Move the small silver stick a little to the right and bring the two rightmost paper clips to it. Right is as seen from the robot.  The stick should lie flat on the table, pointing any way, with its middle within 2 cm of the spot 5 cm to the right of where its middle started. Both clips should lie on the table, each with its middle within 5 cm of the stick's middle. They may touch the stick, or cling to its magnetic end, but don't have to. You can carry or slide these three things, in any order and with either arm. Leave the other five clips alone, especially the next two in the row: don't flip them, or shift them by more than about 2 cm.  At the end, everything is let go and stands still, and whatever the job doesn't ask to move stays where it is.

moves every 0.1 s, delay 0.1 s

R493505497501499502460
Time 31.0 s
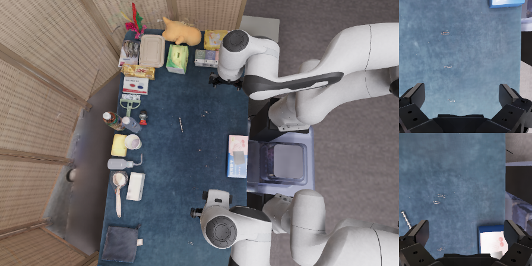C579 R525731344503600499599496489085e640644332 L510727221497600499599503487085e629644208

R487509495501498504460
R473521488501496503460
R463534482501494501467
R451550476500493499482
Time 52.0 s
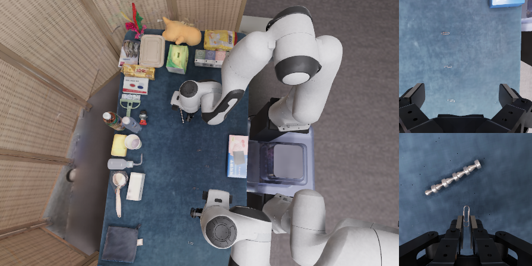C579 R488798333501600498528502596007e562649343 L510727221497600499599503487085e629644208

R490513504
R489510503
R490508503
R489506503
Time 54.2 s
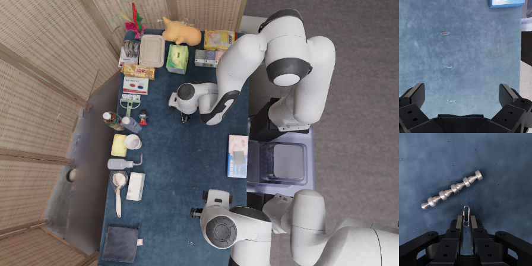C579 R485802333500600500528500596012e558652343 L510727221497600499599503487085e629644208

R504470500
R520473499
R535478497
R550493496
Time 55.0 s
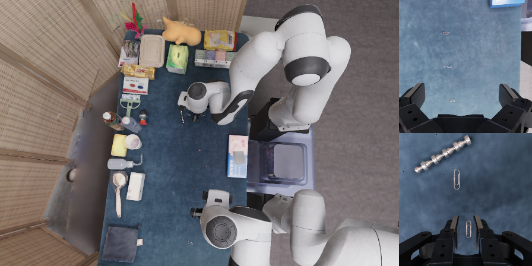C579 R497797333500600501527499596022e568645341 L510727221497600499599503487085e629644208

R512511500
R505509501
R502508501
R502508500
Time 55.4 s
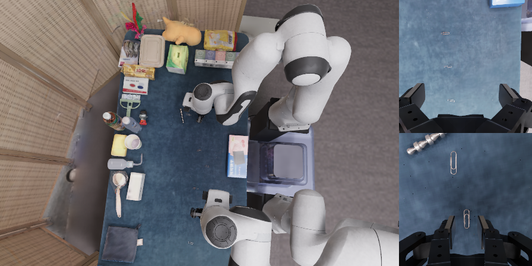C579 R501799333500600500527500596027e568645341 L510727221497600499599503487085e629644208

R503508499
R503508499
R503508499
R502508499
R502508499
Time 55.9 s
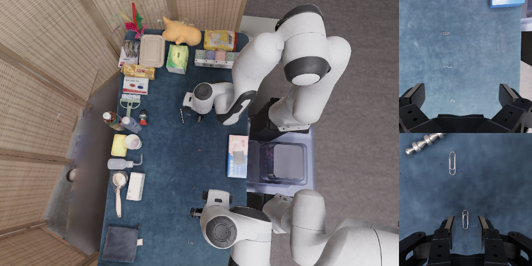C579 R501799333500600500527500596027e567646342 L510727221497600499599503487085e629644208

R501506499
R500504499
hold
R498499500
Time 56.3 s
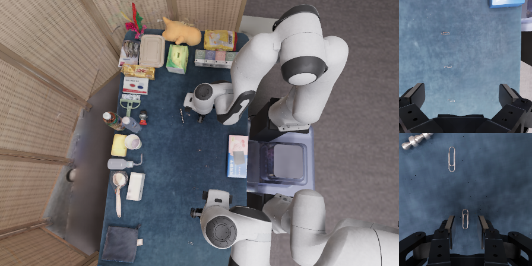C579 R502801333500600499526500597027e566646342 L510727221497600499599503487085e629644208

R498498500
R498498500
R498498500
R498498500
R498498500
R498498501
R499498501
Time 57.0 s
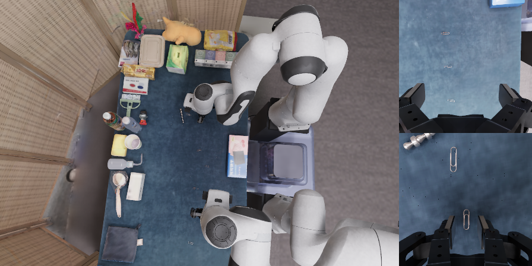C579 R501801333500600499526501597027e566646342 L510727221497600499599503487085e629644208

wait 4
R501502500
R501505500500502499500
R501507500
R501509500
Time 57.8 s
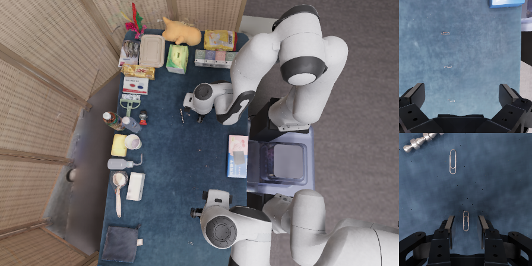C579 R501801333500600500526501597027e566646342 L510727221497600499599503487085e629644208

R501510499
R501512498
R500511497
R499510497
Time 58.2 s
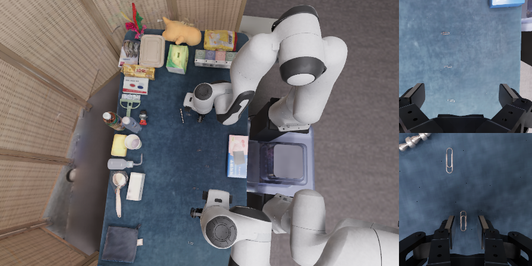C579 R502802334500600500526500597027e565647342 L510727221497600499599503487085e629644208

R498508497
R497507497
R497506497500501501494
R498505498500501501494
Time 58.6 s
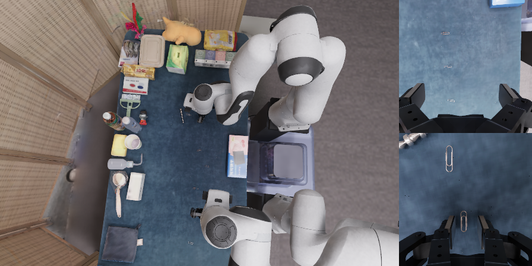C579 R502803333500600500527500596026e564647342 L510727221497600499599503487085e629644208

R499503499500501500489
R500503502500501500495
R500503502500501500479
R500504504500501500484
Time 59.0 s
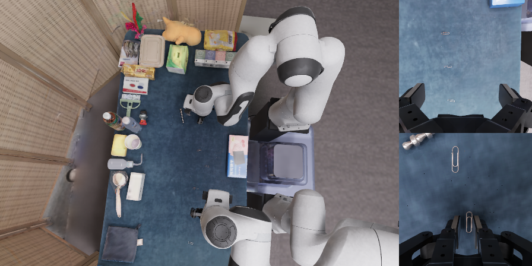C579 R501803332500600500526500596015e564648342 L510727221497600499599503487085e629644208

R500497504500501500485
R501491506500501499493
R501491506500501499493
R501491506500501499493
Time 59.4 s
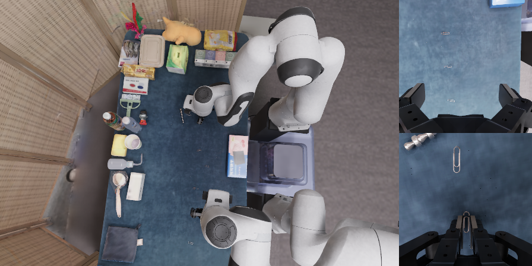C579 R501803332500600500527500596007e564648342 L510727221497600499599503487085e629644208

R501491506
R501491506
R501491506
R501491506
R501491506
R501491506
R501491506
R501491506
R501491506
R501491506
R502491503
R503492498
R504493496
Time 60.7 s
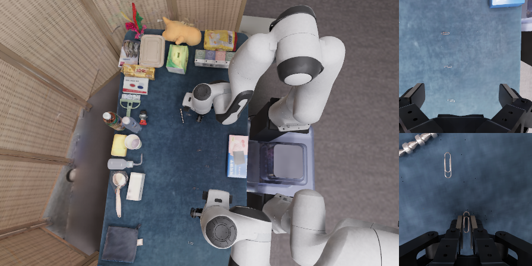C579 R500802334500600500529500596007e564647342 L510727221497600499599503487085e629644208

R504494496
R504497498
R505499500
R505501500
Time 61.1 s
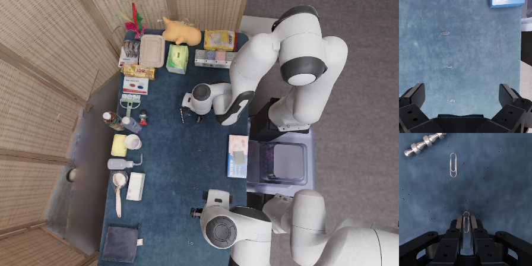C579 R500801333500600500528500596007e566646342 L510727221497600499599503487085e629644208

R504501500
hold
hold
hold
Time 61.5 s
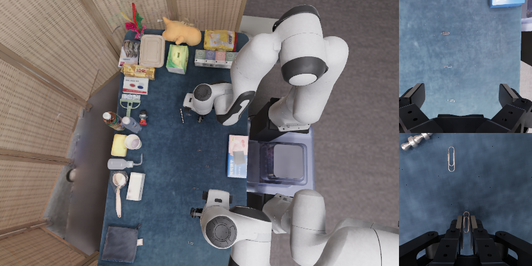C579 R502801333501600500527499596007e566646342 L510727221497600499599503487085e629644208

hold
hold
hold
hold
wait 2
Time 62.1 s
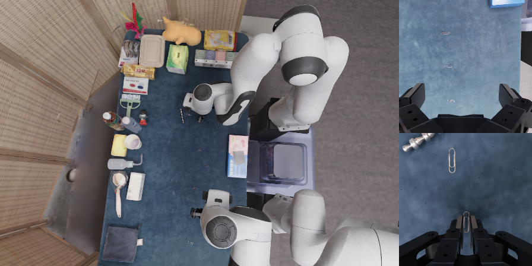C579 R501801333500600500528500596007e566646342 L510727221497600499599503487085e629644208

R500495500
R500488500
R487480499
R476474498
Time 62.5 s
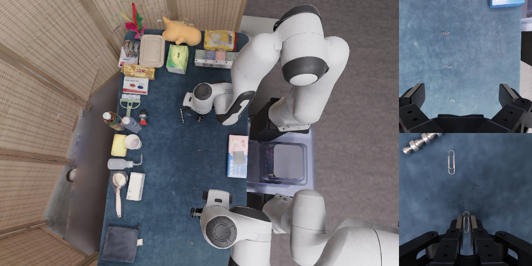C579 R501800333500600500528500596007e567646342 L510727221497600499599503487085e629644208

R463476497
R453481496
R447489496
R458497496
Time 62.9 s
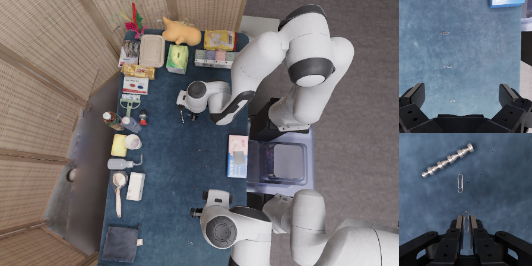C579 R492792333498600501527500596007e569644340 L510727221497600499599503487085e629644208

R456506494
R454513493498500497493
R449516493498500497493
R455517494498500497493
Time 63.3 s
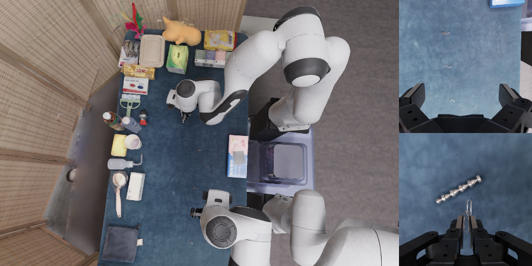C579 R481789332497600501527500596007e566646341 L510727221497600499599503487085e629644208

R459521496499500497493
R465524497500500497493
R469524499500500497493
R472523500501500497493
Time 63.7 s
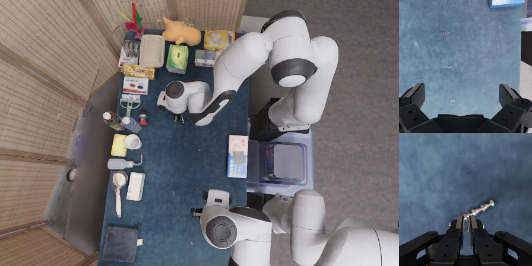C579 R471792330497600499527502596007e558651342 L510727221497600499599503487085e629644208

R477520502501500497493
R482519503502500497493
R487519504502500497493
R490520504502500497493
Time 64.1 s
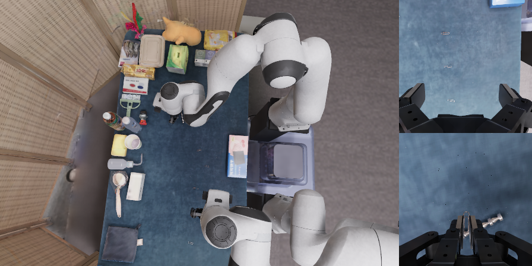C579 R467794329498600498527503596007e554654343 L510727221497600499599503487085e629644208

R492520504502500498493
R492521504
R491520504
R490518504
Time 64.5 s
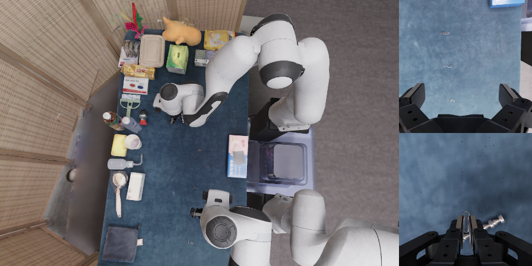C579 R468797329499600498527502596007e553656343 L510727221497600499599503487085e629644208

R489515504
R488513503
R488512503
R489511503
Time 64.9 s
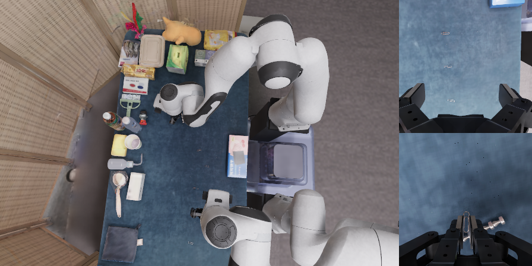C579 R468798330499600498527502596007e551657343 L510727221497600499599503487085e629644208

R490511502
R493509502
R496505501
hold
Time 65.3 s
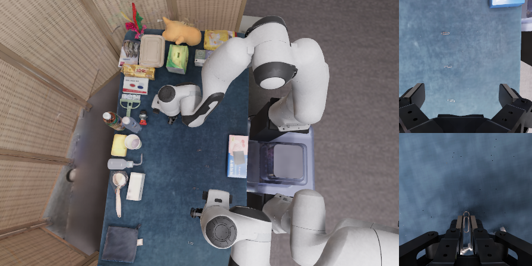C579 R465801330499600499527501596007e549659343 L510727221497600499599503487085e629644208

R501497500
R502495500
R503495500
R504496500
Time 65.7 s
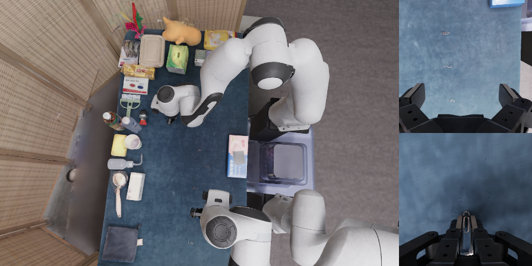C579 R464802330499600499527501596007e548660344 L510727221497600499599503487085e629644208

R504496500
R504496500
R504496500
R504496500
R504497500
R504498500
R504499499
R504500499
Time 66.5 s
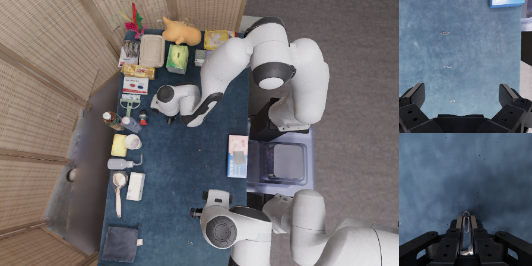C579 R464801330500600500527500596007e549659344 L510727221497600499599503487085e629644208

R503500499
hold
hold
hold
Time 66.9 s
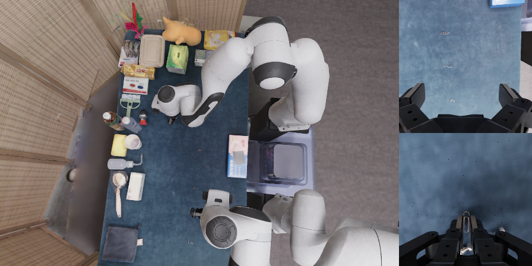C579 R466801330500600500527500596007e549659343 L510727221497600499599503487085e629644208

hold
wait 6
R499498500500500500514
R499495500500500500510
R499483500500500500510
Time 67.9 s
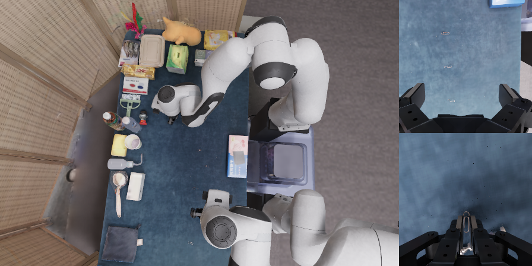C579 R466801330500600500527500596012e549659343 L510727221497600499599503487085e629644208

R499471501
R501455501
R503443501
R505440501499501499540
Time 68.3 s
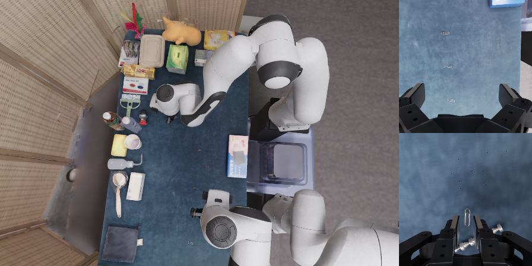C579 R464792330499600501527499596017e554655343 L510727221497600499599503487085e629644208

R506441500498500498540
R508454500498499498540
R508467499498498498540
R507483499497498498540
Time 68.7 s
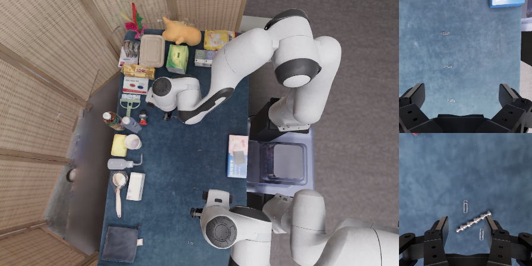C579 R464776331498600502529498596048e562649341 L510727221497600499599503487085e629644208

R506495498497498498531
R505501498496499498519
R505503498497499498507
R504502498497499498500
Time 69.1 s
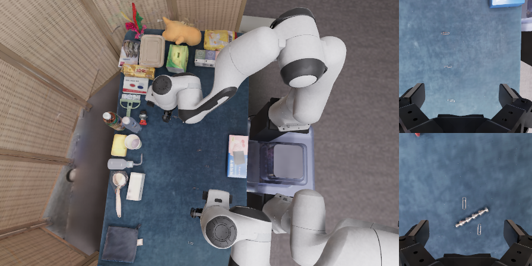C579 R464773331498600503529498596085e565647341 L510727221497600499599503487085e629644208

R503502498497498498500
R502501498497498498500
hold
hold
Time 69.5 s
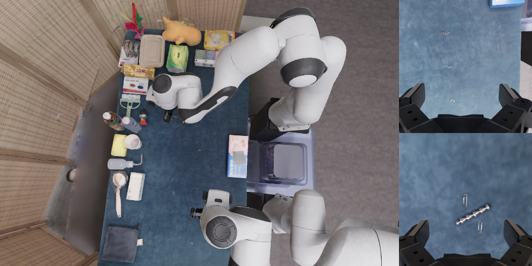C579 R465774330500600500527500596085e565647341 L510727221497600499599503487085e629644208

hold
hold
R498500500
R498500500
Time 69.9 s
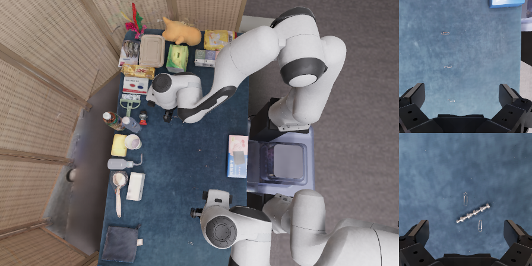C579 R466774330500600500527500596085e565647341 L510727221497600499599503487085e629644208

R498500500
R498500500
R498500500
R498500500
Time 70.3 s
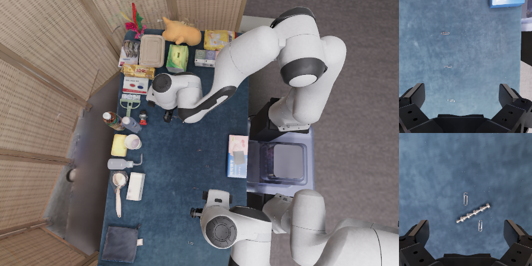C579 R466774330500600500527500596085e565647341 L510727221497600499599503487085e629644208

R498500500
R498500500
hold
hold
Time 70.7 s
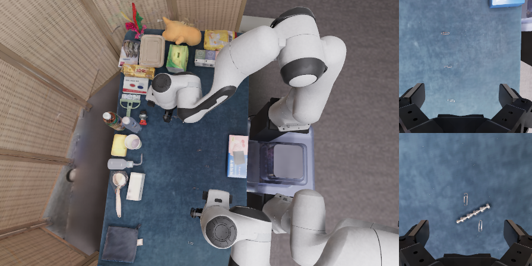C579 R465773330500600500527500596085e565647341 L510727221497600499599503487085e629644208

hold
R499502500
R499502500
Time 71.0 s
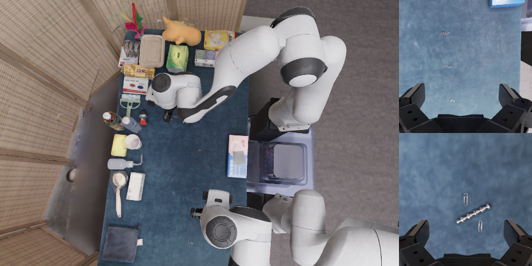C579 R465773330500600500527500596085e565647341 L510727221497600499599503487085e629644208

R499502500
R499502500
done
